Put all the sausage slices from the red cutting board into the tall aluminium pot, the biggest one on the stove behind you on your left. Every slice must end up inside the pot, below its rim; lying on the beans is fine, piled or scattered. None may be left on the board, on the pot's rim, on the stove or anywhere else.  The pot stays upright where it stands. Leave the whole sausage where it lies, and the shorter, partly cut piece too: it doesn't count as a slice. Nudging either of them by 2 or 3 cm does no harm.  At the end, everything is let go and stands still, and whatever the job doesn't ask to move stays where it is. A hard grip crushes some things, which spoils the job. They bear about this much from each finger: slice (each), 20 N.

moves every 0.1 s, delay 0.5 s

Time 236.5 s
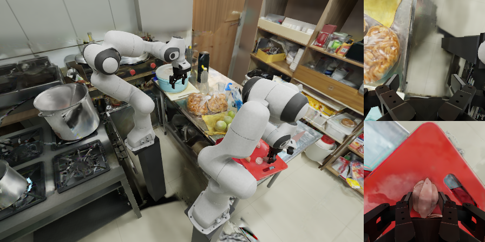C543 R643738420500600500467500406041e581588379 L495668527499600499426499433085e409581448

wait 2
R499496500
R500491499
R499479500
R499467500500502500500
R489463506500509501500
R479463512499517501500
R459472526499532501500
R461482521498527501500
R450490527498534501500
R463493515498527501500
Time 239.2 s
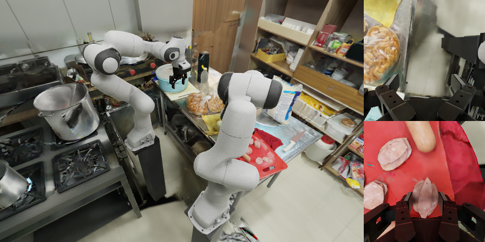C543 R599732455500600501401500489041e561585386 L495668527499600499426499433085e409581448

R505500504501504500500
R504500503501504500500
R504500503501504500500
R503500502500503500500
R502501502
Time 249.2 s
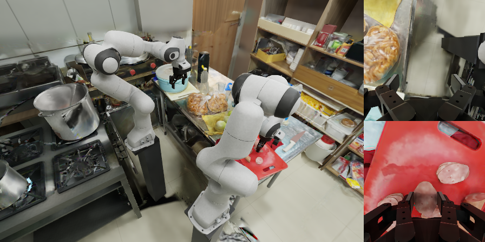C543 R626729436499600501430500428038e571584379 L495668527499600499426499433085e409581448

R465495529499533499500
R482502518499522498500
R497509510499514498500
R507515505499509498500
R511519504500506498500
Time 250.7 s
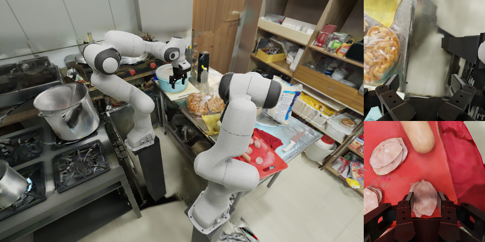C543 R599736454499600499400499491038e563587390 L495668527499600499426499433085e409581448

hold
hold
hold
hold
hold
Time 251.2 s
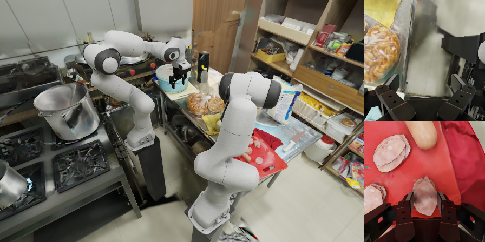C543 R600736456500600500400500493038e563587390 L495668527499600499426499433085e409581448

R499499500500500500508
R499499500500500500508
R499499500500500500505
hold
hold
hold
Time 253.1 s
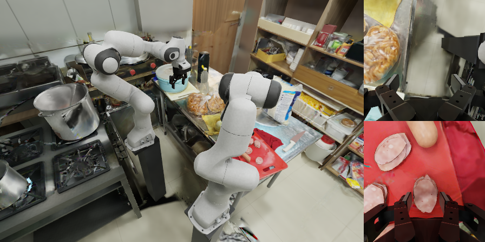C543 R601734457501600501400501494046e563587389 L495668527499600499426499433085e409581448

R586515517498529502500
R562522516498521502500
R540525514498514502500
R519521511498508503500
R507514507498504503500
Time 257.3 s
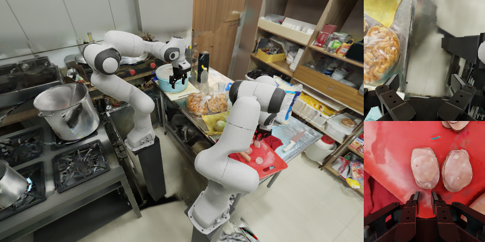C543 R640738465500600500409500541019e577600400 L495668527499600499426499433085e409581448

hold
R499499498
R499499498
R498499496
R497499493
R495499490
R494498486
R492498482
R490498478
R489498477
R488498476
R489498478
R490498481
R492498485
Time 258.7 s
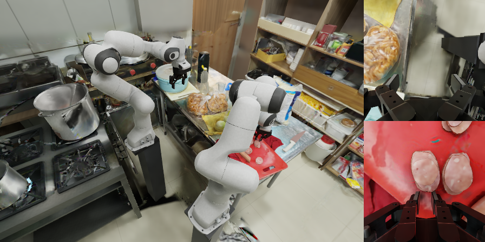C543 R639738463500600501409500541019e577600400 L495668527499600499426499433085e409581448

R493498488
R495498490
R496498492
R496498493
R496498493
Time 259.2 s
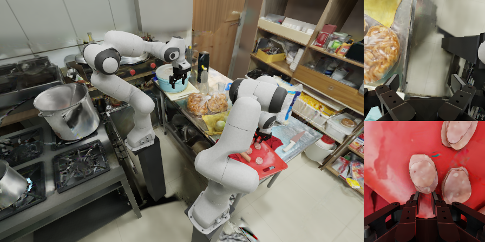C543 R637738458500600501409500541019e576597398 L495668527499600499426499433085e409581448

R497498495
R499498497
R501498500
R503498503
R503493503
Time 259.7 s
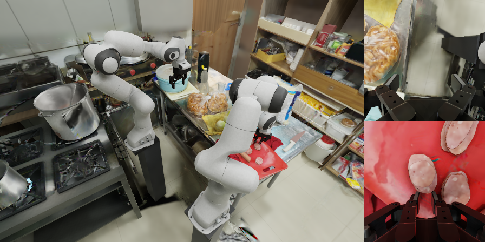C543 R636738457500600501409500541019e576596397 L495668527499600499426499433085e409581448

R503488503
R502475502
R501464499499498500500
R496466490499493500533
R491471481498488499533
R487486473498485499529
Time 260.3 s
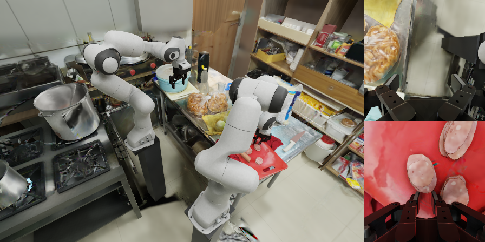C543 R636738456500600500409500541019e575595396 L495668527499600499426499433085e409581448

R484499467497483499521
R488507473498485499512
R494511480499489498500
R499508491499493498500
R502505498500495498500
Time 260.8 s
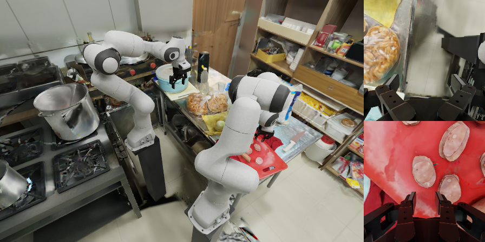C543 R635729454500600502406499535036e573591391 L495668527499600499426499433085e409581448

R503501504500497498500
R504500505
R504499505
R505499505
R505499505
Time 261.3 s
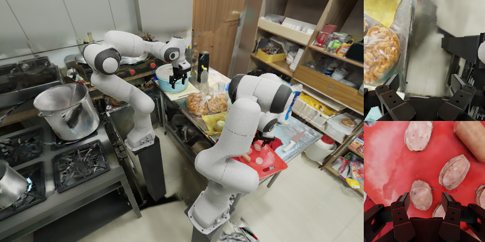C543 R630732444499600500403499522052e571588387 L495668527499600499426499433085e409581448

R505499505
R504500504
R504500504
R503500503
R503500503
R502500503
R501501502
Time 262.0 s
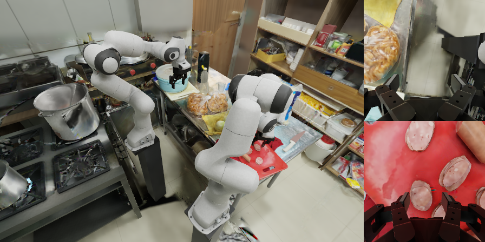C543 R630732444500600500402500520052e572588387 L495668527499600499426499433085e409581448

R500502501
R500502500
R500502500
R500502500
R500502500
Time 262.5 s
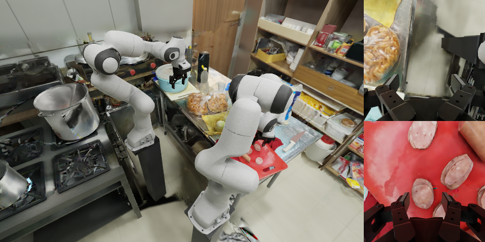C543 R631731445501600501402500519052e572588387 L495668527499600499426499433085e409581448

hold
hold
hold
hold
R500499500500499501500
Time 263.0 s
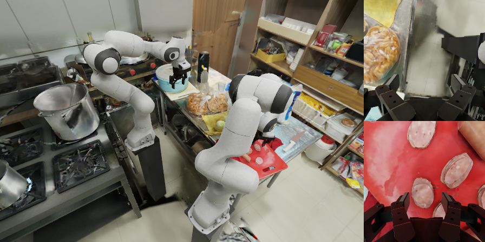C543 R631732445501600501402501520052e572588387 L495668527499600499426499433085e409581448

R500499500500497501500
R502500500500494501500
R503500500500490500500
R504501499500489500500
R505502499500489500500
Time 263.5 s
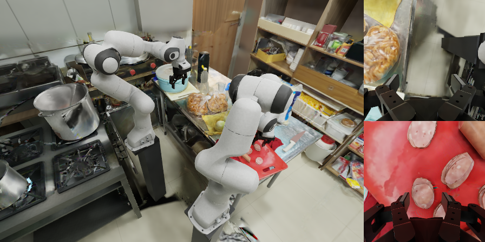C543 R631732445501600500402500520052e572588387 L495668527499600499426499433085e409581448

R504508499500491501500
R503513499500493501500
R502517499500495501500
R501520500501496500500
R502517501501497500500
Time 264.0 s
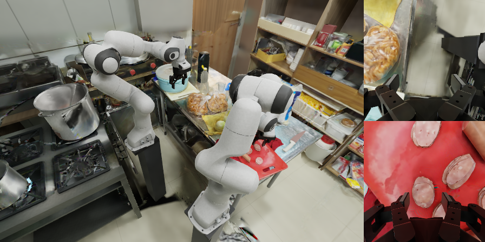C543 R632732446500600500401500514052e573589388 L495668527499600499426499433085e409581448

R503513502502498499500
R504507503502498499500
R504503503503498499500
R503501503503498499500
R503500503503498499500
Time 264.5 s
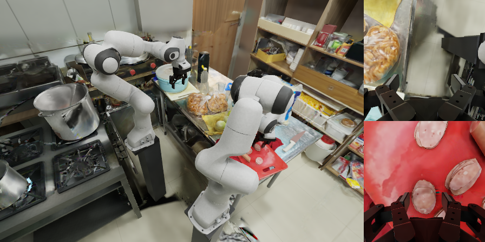C543 R632736445499600498400499510052e575591389 L495668527499600499426499433085e409581448

R502501503503498499500
R501501502
hold
hold
R498500499
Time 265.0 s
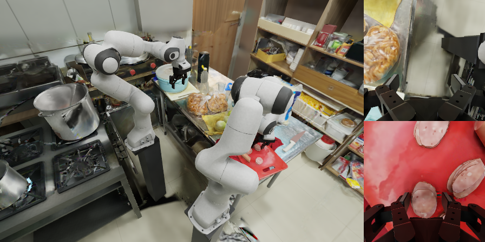C543 R632739445499600498400500509052e576592391 L495668527499600499426499433085e409581448

R498500498
R498500498
R498499498
R499499498
hold
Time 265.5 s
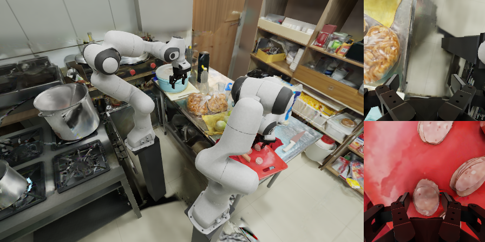C543 R633739446500600500400500508052e576592391 L495668527499600499426499433085e409581448

hold
R499499499500500500487
R499499499500500500487
R499499499500500500491
hold
hold
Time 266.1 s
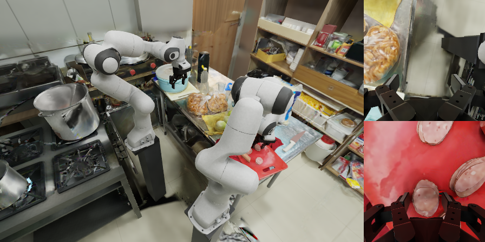C543 R633739446500600500400500508052e576592391 L495668527499600499426499433085e409581448

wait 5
R500495499
R500490499
R498476499
R496461500
R479458506499497500500
R463460512499495500500
R438471518498492500500
R421482522498492500500
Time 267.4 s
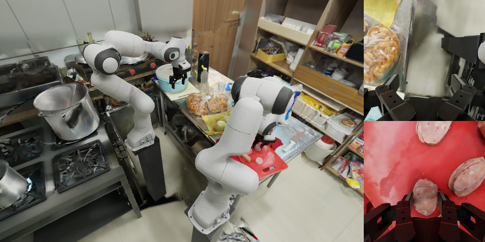C543 R633738446500600500400500508039e575592390 L495668527499600499426499433085e409581448

R421490522498492500500
R429494519498493499500
R456501512499496498500
R479506507500499497500
R496511503
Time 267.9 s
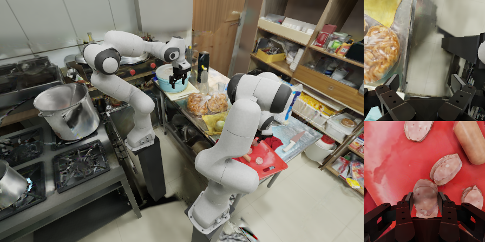C543 R622729450499600501400499502039e569586386 L495668527499600499426499433085e409581448

R503515503
R505515505
R505513506
R504508507
R504503508
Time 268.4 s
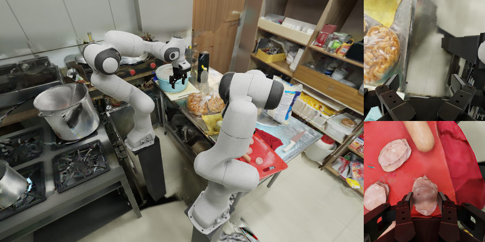C543 R600730455498600500400498493039e562584386 L495668527499600499426499433085e409581448

R504500509
R504499509
R504499509
R503499509
R503500508
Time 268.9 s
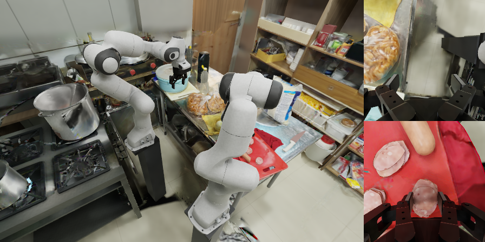C543 R600735453499600500400499493039e563586388 L495668527499600499426499433085e409581448

R502501506
R501502503
hold
hold
hold
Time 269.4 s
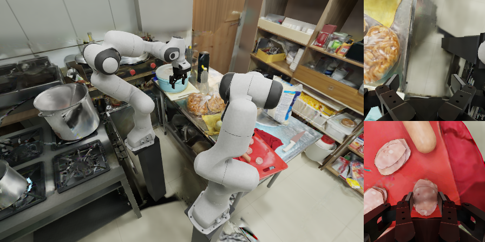C543 R600734455500600500400500494039e563586388 L495668527499600499426499433085e409581448

R499499499
R499498499
R499498499
R499498499
R499498499
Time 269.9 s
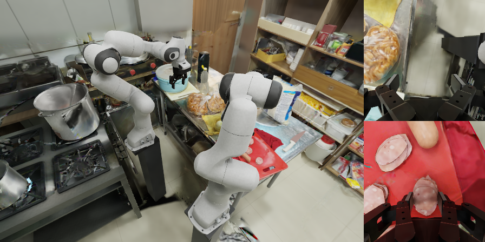C543 R601735456500600500400500494039e564587389 L495668527499600499426499433085e409581448

R499498499
R499498499
R499498499499500501518
R499498499499500501518
R500498499500500500515
R500498499500500500506
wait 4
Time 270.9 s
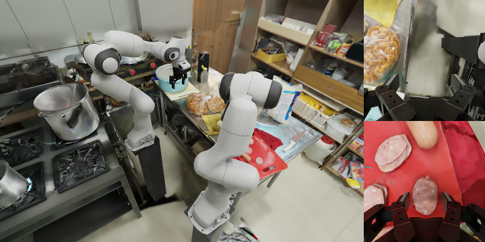C543 R601735456500600499400500494055e564587389 L495668527499600499426499433085e409581448

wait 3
R500497499
R500494499
R500484499500499500500
R500476498
R502475497500494500500
R503478495501489500500
R506487490501478500500
R508495486500468500500
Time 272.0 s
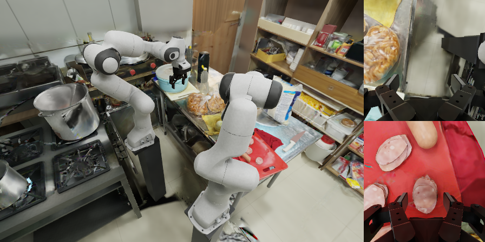C543 R601734456500600499400500494057e563586388 L495668527499600499426499433085e409581448

R510500482500455500500
R511501481500446500500
R512501479500436501500
R514500479501432501500
R510500484501448500500
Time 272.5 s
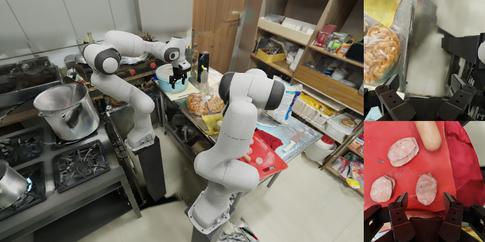C543 R602726455500600500402500482057e562583383 L495668527499600499426499433085e409581448

R511500484502444500500
R510500484502440500500
R508500488502450500500
R510500487502447500500
R511500486503443500500
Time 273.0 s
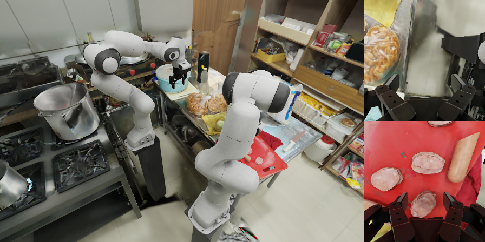C543 R607727448500600498436498423057e564582380 L495668527499600499426499433085e409581448

R511501486503443500500
R511503486503446500500
R509507489503456500500
R506510493503465499500
R503514497503476499500
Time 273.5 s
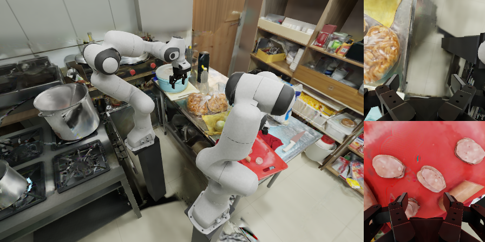C543 R611726442500600497496497400057e566581376 L495668527499600499426499433085e409581448

R501517500502484499500
R501516503502490500500
R501515505502494500500
R502512505502496500500
R503510505502497500500
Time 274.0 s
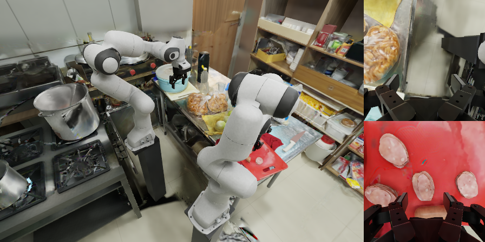C543 R615727437500600498550498414057e568581374 L495668527499600499426499433085e409581448

R503509506503497500500
R503508506503497500500
R502508505
R501506503
R501503503
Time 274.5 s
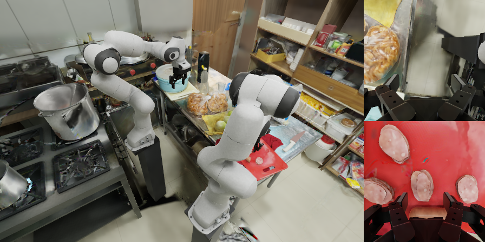C543 R614730436500600498558498418057e569581375 L495668527499600499426499433085e409581448

R501500503
R501498503
R500498503
R500498502
hold
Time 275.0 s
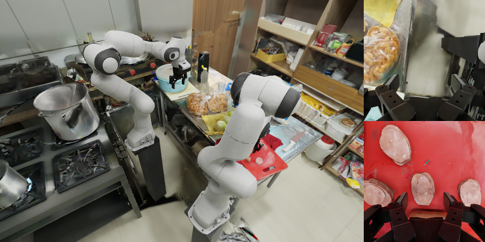C543 R615732437500600500560500420057e570582376 L495668527499600499426499433085e409581448

hold
hold
hold
hold
hold
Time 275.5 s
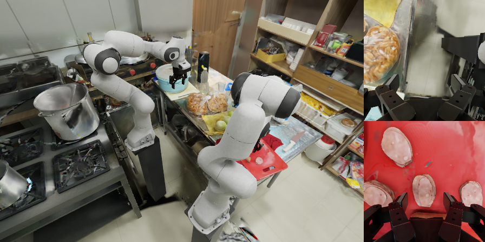C543 R615732437500600501560500420057e571583377 L495668527499600499426499433085e409581448

R499501499
R499503499
R499508499
R499513499499499500500
R499518499
R501520501
R503517502
R504514503
R505509503
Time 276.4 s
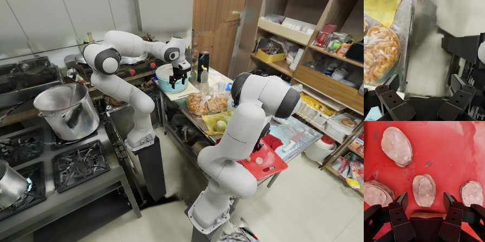C543 R615732437500600500560500420057e571583377 L495668527499600499426499433085e409581448

R505505503
R506503502500499497500
R505502502500499497500
R504502501
R502502501
